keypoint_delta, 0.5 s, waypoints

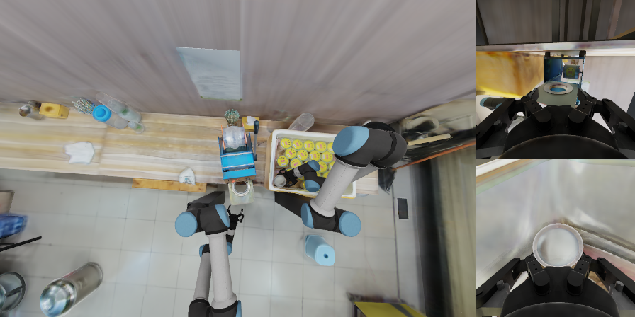R 315 1150 0, -56 77 -32, -50 0 87, 72. L -25 1175 -206, 25 -6 97, -97 0 25, 85. Camera 1280, -1 99 15, 100 1 0

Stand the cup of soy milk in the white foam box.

R499504499497500504501500496 L500500500505500498496500501
